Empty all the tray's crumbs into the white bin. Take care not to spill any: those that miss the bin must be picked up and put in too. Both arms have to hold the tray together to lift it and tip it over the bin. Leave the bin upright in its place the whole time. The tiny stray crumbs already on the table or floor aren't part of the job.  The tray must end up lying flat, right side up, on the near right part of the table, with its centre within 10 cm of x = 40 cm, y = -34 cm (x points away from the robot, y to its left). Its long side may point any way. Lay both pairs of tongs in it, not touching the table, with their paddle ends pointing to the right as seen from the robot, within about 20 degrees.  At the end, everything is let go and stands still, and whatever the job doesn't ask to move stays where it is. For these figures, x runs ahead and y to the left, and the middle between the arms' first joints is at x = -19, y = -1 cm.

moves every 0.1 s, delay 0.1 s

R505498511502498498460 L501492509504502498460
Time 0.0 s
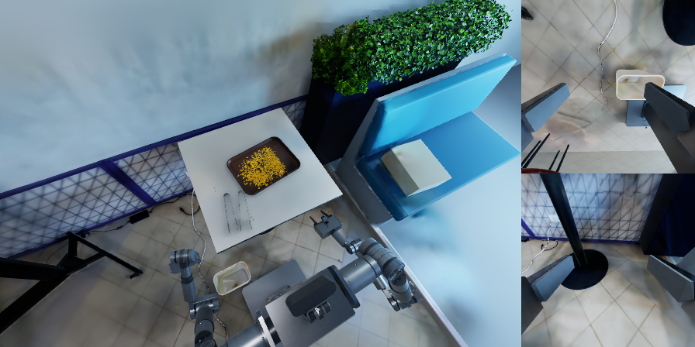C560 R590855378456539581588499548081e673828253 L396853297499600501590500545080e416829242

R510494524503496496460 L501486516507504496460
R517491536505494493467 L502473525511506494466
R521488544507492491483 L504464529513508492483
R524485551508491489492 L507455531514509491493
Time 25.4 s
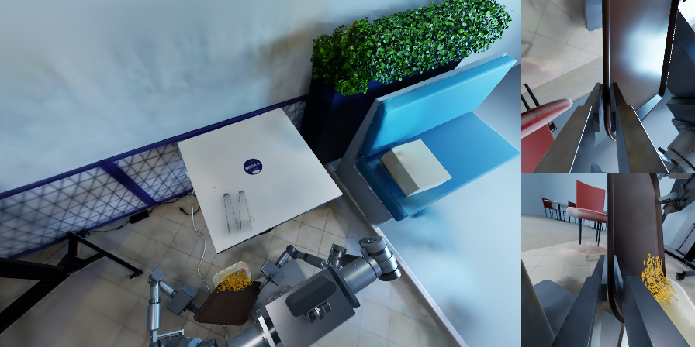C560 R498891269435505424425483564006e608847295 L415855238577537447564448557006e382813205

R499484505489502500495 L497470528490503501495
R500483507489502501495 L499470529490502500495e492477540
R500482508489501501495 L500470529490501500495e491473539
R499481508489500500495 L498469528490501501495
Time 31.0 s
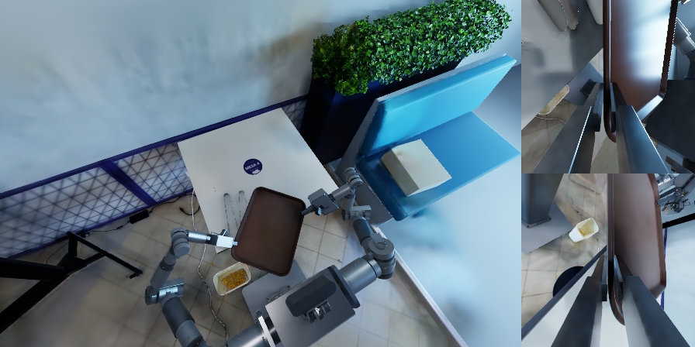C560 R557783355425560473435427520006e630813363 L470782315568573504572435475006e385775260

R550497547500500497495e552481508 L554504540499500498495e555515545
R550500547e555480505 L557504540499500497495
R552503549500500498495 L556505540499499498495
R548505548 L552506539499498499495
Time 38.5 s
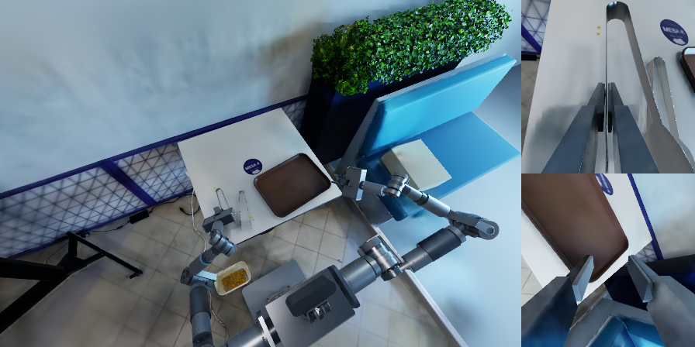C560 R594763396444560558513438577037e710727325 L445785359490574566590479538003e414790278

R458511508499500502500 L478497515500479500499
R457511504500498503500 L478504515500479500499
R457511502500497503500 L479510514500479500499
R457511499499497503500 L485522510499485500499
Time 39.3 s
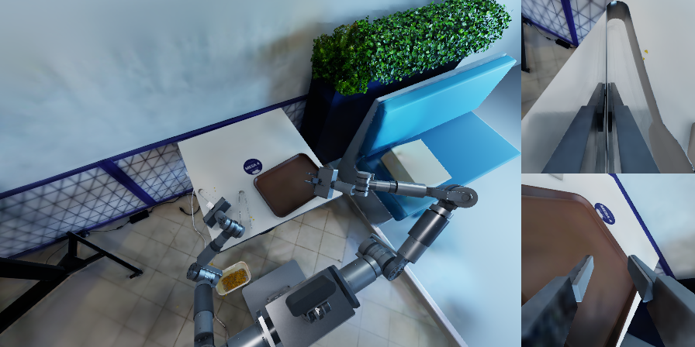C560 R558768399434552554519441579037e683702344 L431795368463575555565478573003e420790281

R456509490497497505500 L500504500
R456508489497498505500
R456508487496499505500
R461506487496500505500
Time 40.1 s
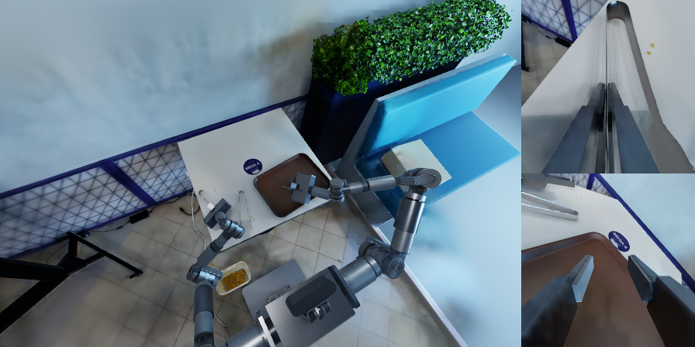C560 R529771392426547549524451584037e659703362 L431797367463575554565479573003e420792280

hold
hold
R488501498500501502500 L500500500500500500523
R476502495500501504500 L500500500500500500523
R463505489499501506500 L501491498500500500510
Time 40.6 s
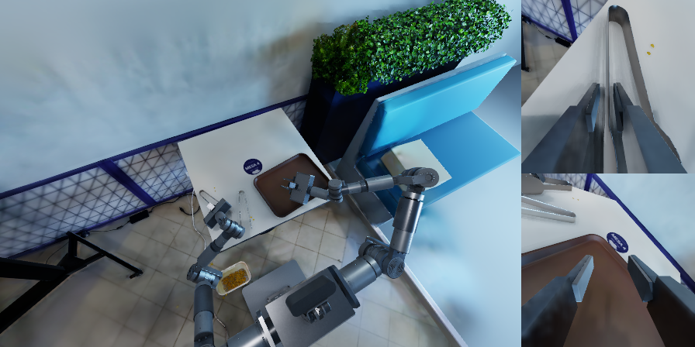C560 R527771392426545550527451583037e655705364 L431797367463575555565479573019e420791280

R457506487498502508500 L502482496
R448508479496504510500 L503470494501500500540
R443509475495506513500 L504463493501500500540
R442508467492509514500 L489467486499506500533
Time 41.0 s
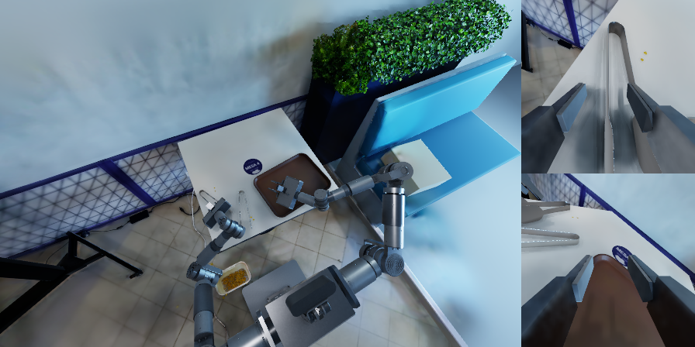C560 R509771388424536555540459582037e635712372 L431789365462575554564479574054e419788282

R446508462489512513500e410523501 L474474479497512499512
R453505459487512511500e416515490 L455486474496514498500
R461502459485513510500 L447495472496516498500
R469501462483513508500 L446500471496515498500
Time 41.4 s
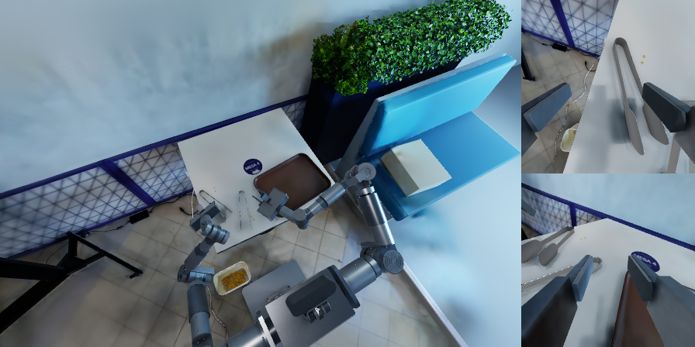C560 R490772376430531564562482576037e603721373 L421780356475578557578482560076e409784278

R473502462482512506500 L450501473496514498500e465508470
R480502469481511504500 L457501477497512498500e475506476
R484505472481509502500 L465501481498509498500
R490510481483507502500 L473501485498507499500
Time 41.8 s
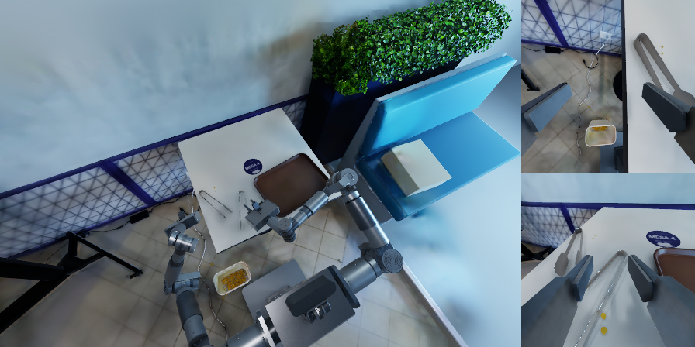C560 R480773363440544566576507565037e584726367 L403780346489582556589482543076e395785267

R493514486485505501500 L478501489498505500500
R496517494489504500500 L488500494
R497517498492503501500 L496500498
R499511499496501500500
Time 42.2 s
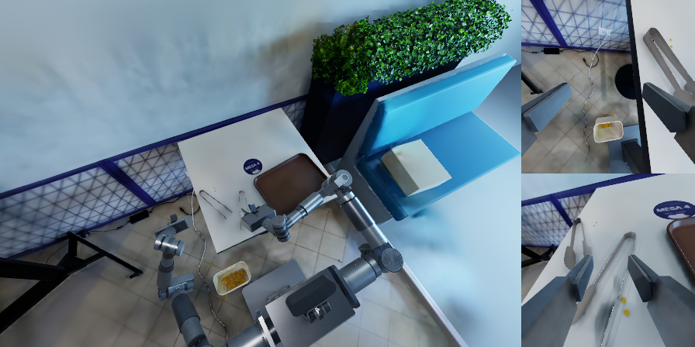C560 R478779359444555562581520556037e579730365 L396781343493583555591483537076e391785262

R500504500
hold
hold
hold
R503511503500501500490
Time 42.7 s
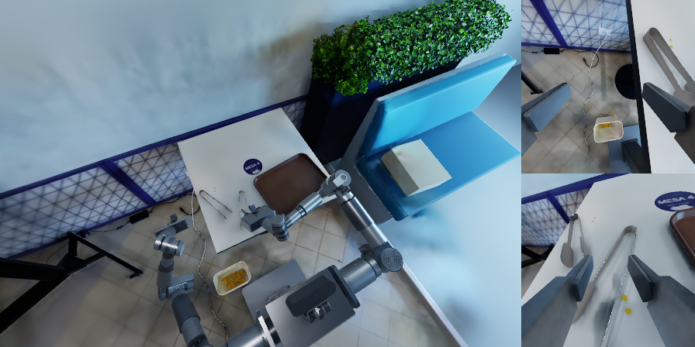C560 R478781359444557561581521555037e579732366 L396781343493583555591483537076e391785262

R506521506499501500490
R504530507
R501533508
R499528506
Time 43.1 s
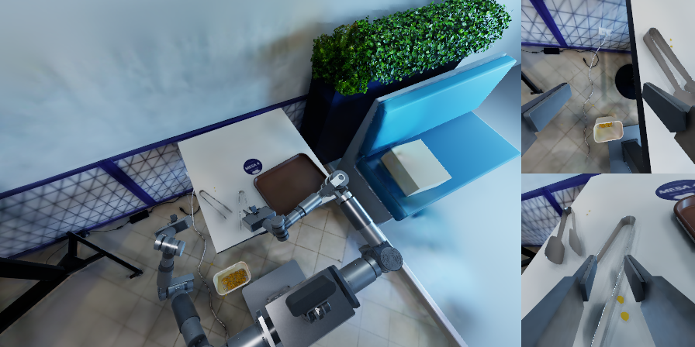C560 R479789360445557560581521554029e580737367 L396781343493583555591483538076e391785262

R498521504
R499511502500501500472
R500504500500501500472
R500501500500500500490
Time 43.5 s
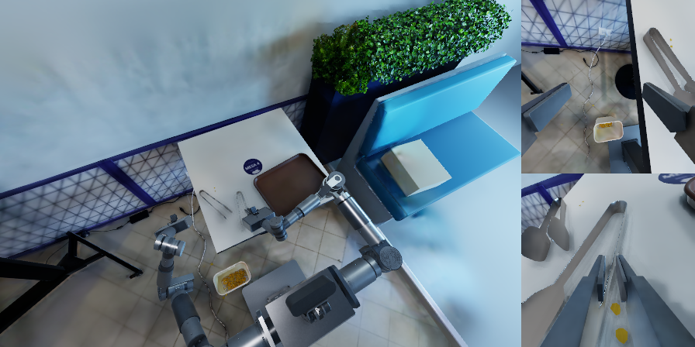C560 R478796362445557561582522554007e580741368 L396781343493583555591483538076e391785262

hold
hold
hold
R500493500
R500487500
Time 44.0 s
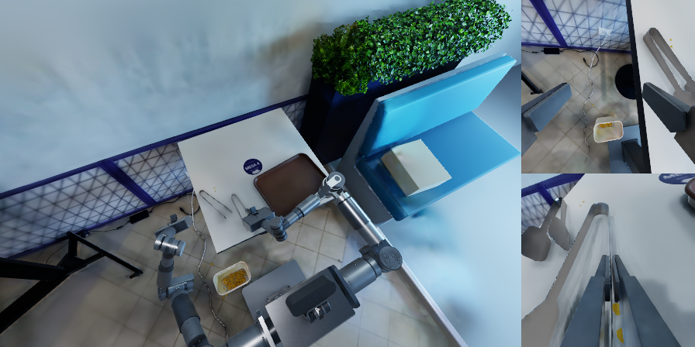C560 R478796362445557561582522554003e579741368 L396781343493583555591483538076e391785262

R500481500
R499475500
R499475501
R500478501
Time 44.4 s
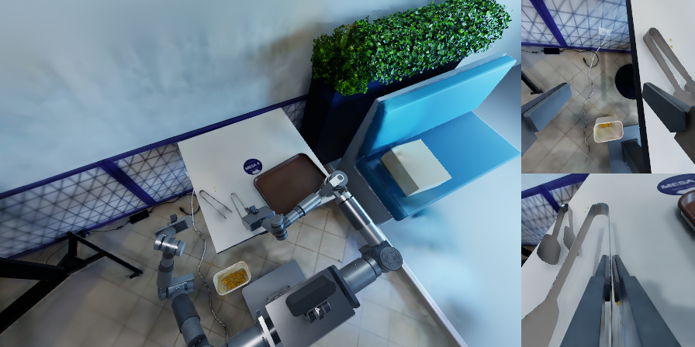C560 R478789361445558560581522554003e580737368 L396781343493583555591483538076e391785262

R500487501
R500495501
hold
hold
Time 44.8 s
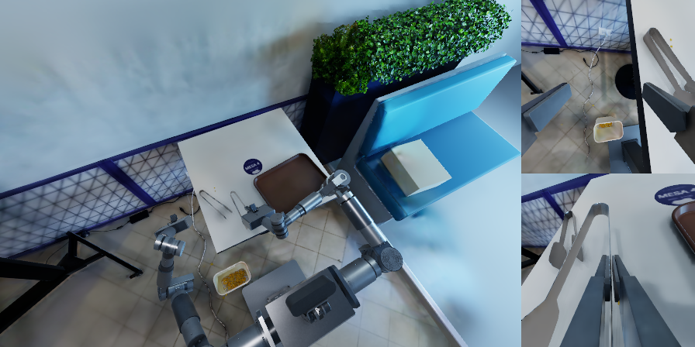C560 R478785362445558560581522554003e582734368 L396781343493583555591483538076e391785262

R506496506501495500499
R512493511502491500499
R520490521502488500499
R524489524503484499499
R532489531503482500499
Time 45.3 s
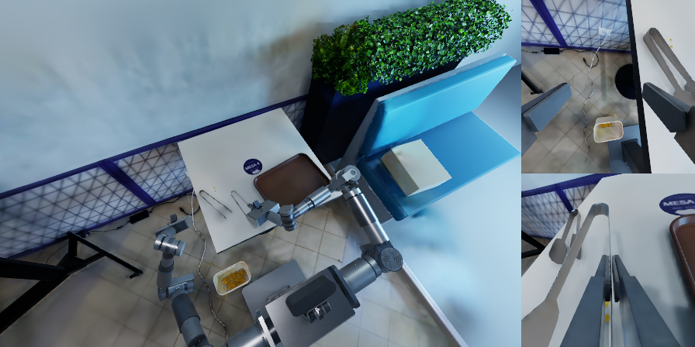C560 R483782365436557552571519568003e596734374 L396781343493583555591483538076e391785262

R536490535503480500499
R538494539503480500499
R539497539502480500499
R540499540502480500499
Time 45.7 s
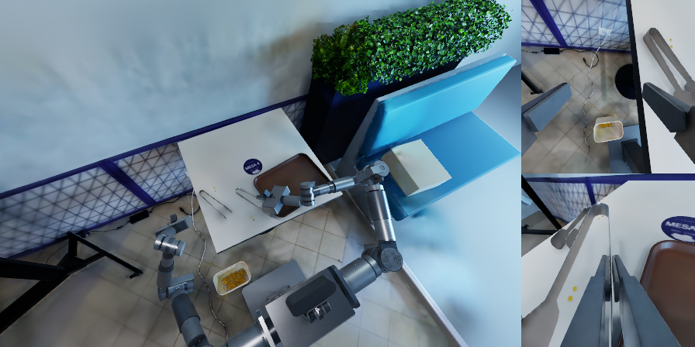C560 R495778376422555530544513589003e628736381 L396781343493583555591483538076e391785262

R537499537502482500499
R525500527501490500499e535512495
R522501524500489500499
R516500515501490500499
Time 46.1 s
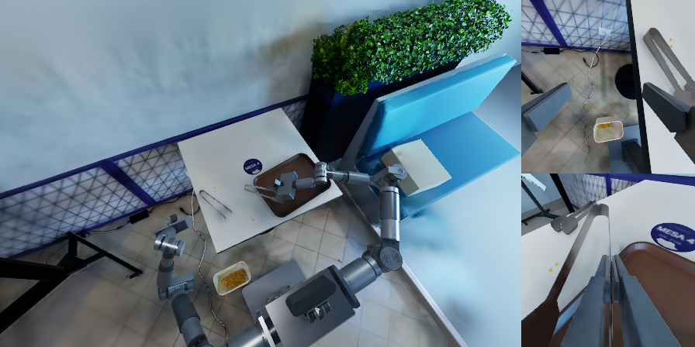C560 R507778387417555511520509598002e650742379 L396781343493583555591483538076e391785262

R523501524500488500499
R530500526503479499499
R535500535501479500499
R534502534501479500499
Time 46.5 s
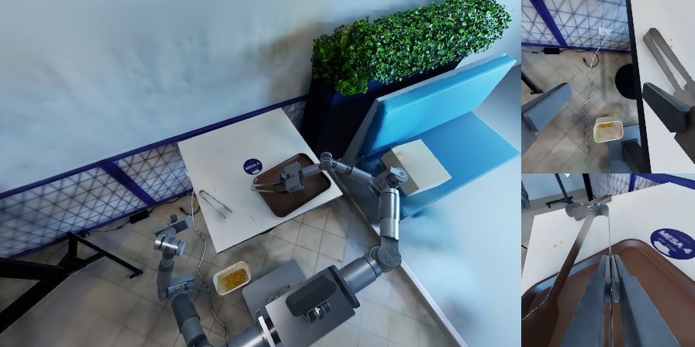C560 R518778395418557491493505600002e654751379 L396781343493583555591483538076e390785262

R532503532502479500499
R529513530502479500499
R528522528502480500499
R518528519501487499499
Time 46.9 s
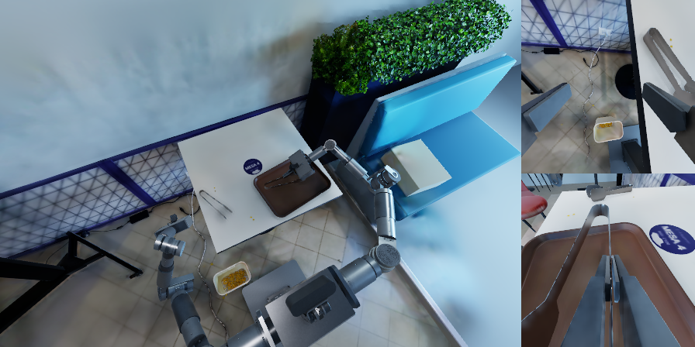C560 R533782408426558468461501592002e647756381 L396781343493583555591483538076e390785262

R509531513500492499499
R503527505500496500499
R500521502
R501511500
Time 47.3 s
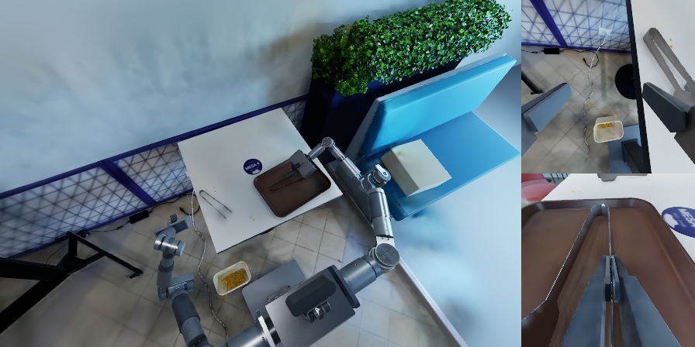C560 R537793413430559460451501587002e639760382 L396781343493583555591483538076e391785262

R501504500
hold
hold
R500501500500499500523
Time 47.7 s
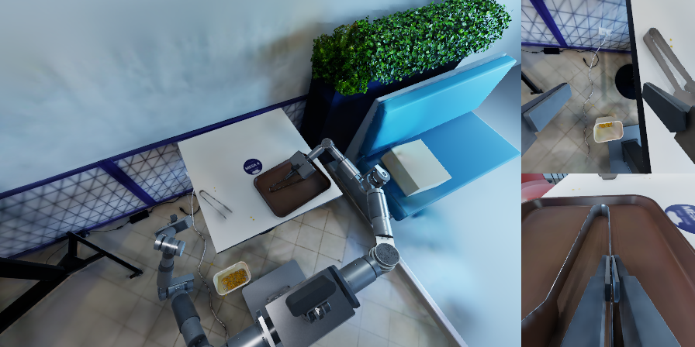C560 R537795412430559460450501587003e639761382 L396781343493583555591483538076e390785262

R500500500500499500523
R499500500500500500510
hold
hold
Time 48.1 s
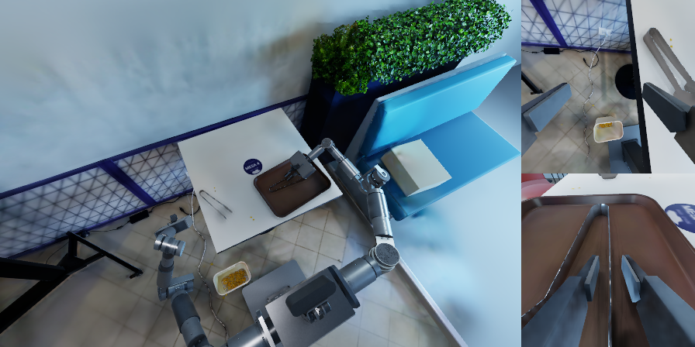C560 R537795413430559459450500587024e639761382 L396781343493583555591483538076e390785262

hold
R503489502
R506478503
R506464505500501500513
R505455505500502500513
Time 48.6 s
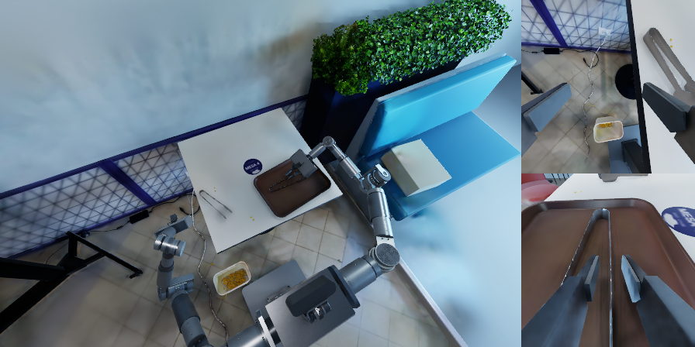C560 R539790413430559459450501587029e639758382 L396781343493583555591483538076e390785262

R477466493499508500500
R451481480498513500500
R442493471497514500500
R441497471497514499500
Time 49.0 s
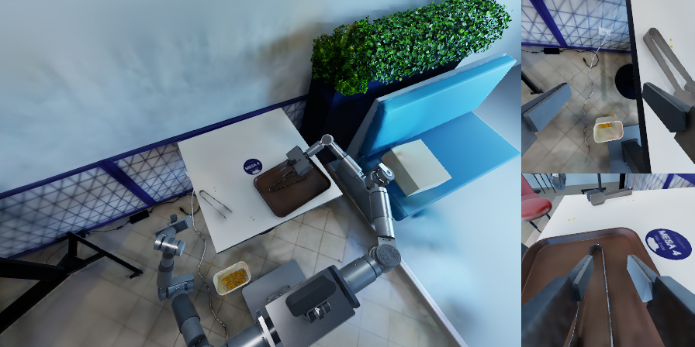C560 R526777409425558468464504593037e639754382 L396781343493583555591483538076e390785262

R440499469497514499500
R438497469497514499500
R438498468498513499500e473480501
R437498468498514500500e466475500
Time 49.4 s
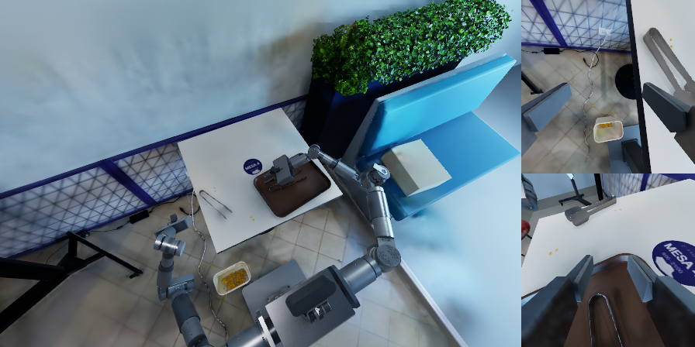C560 R501777399420558484488511599037e633752383 L396781343493583555591483538076e390785262

R438501467498514499500
R437504467498513499500
R436506467498513499500
R435507466498513499500
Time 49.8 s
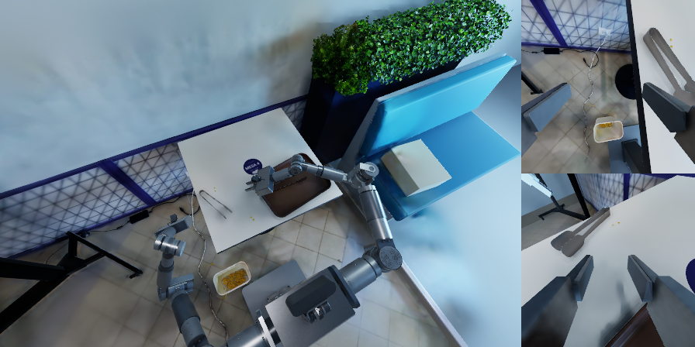C560 R475778388419558501512516598037e616741381 L396781343493583555591483538076e390785262

R437506467498513499500
R439506468498513499500
R448505471499510499500
R455504474499508499500
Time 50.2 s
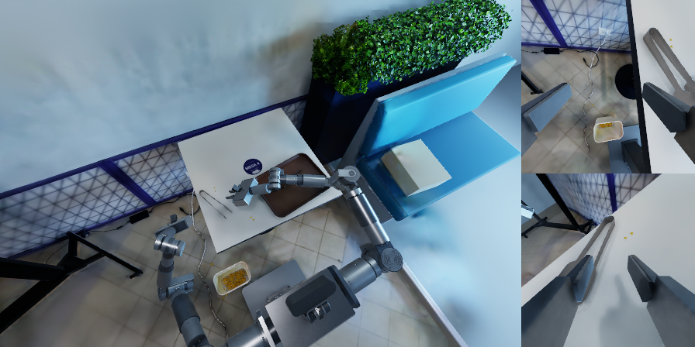C560 R451781377421559515533521592037e592731372 L396781343493583555591483538076e390785262

R466503481499507499500
R474503484500505499500
R486501491
R495500495
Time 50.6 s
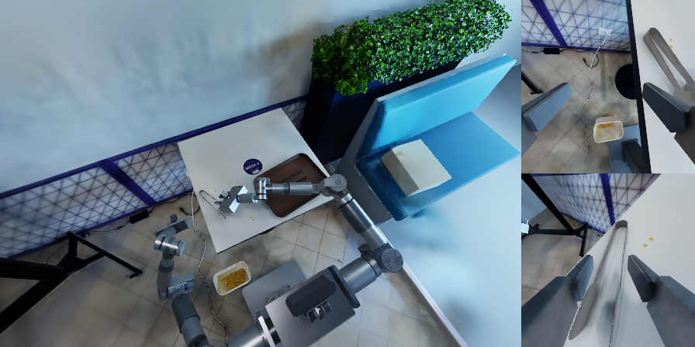C560 R438782371423560522542522588037e577729363 L396781343493583555591483538076e390785262

hold
hold
hold
R500509507500501500490
R500518515500502500490
